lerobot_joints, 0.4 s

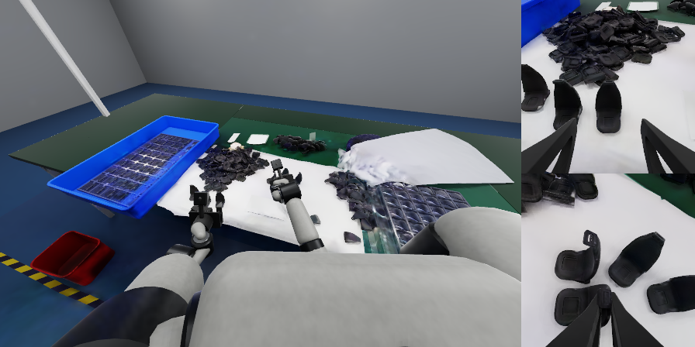R joints 17 -7 -26 -113 -29 55 3, 561 -24 51, 78 2 -63, 21 -95 24, 8. L joints 54 45 19 -149 34 17 12, 400 251 85, 93 -1 -36, -1 -100 -1, 57. Torso joints 673. Base. Camera 64 62 595, 71 1 -70, 2 -100 0
{"right_j1.pos": 16.7, "right_j2.pos": -7.1, "right_j3.pos": -26.5, "right_j4.pos": -112.6, "right_j5.pos": -28.8, "right_j6.pos": 55.2, "right_j7.pos": 2.8, "right_grip.pos": 9, "left_j1.pos": 53.9, "left_j2.pos": 44.8, "left_j3.pos": 19.3, "left_j4.pos": -149.3, "left_j5.pos": 33.7, "left_j6.pos": 16.8, "left_j7.pos": 12.5, "left_grip.pos": 63, "t1.pos": 673.0, "forward.pos": 0.0, "left.pos": 0.0, "turn_left.pos": 0.0}

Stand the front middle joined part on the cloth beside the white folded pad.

{"right_j1.pos": 17.2, "right_j2.pos": -4.9, "right_j3.pos": -28.8, "right_j4.pos": -120.4, "right_j5.pos": -28.9, "right_j6.pos": 62.6, "right_j7.pos": 2.7, "right_grip.pos": 0, "left_j1.pos": 54.0, "left_j2.pos": 44.7, "left_j3.pos": 19.3, "left_j4.pos": -149.4, "left_j5.pos": 33.7, "left_j6.pos": 16.8, "left_j7.pos": 12.5, "left_grip.pos": 65, "t1.pos": 673.0, "forward.pos": 0.0, "left.pos": 0.0, "turn_left.pos": 0.0}
